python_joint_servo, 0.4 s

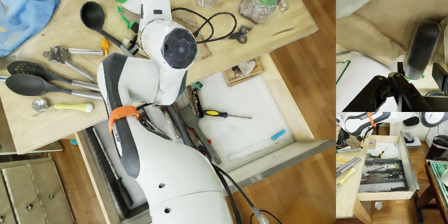R joints -25 63 20 -58 7 155 -58, 901 -187 26, 64 12 -76, -43 88 -22, 47. Camera 533 -155 622, 15 -5 -99, -32 -95 0
arm.servo_j([-0.441, 1.097, 0.347, -1.020, 0.115, 2.709, -1.005])
arm.gripper.move(0.047)

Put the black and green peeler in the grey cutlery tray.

arm.servo_j([-0.426, 1.153, 0.351, -0.940, 0.113, 2.709, -1.028])
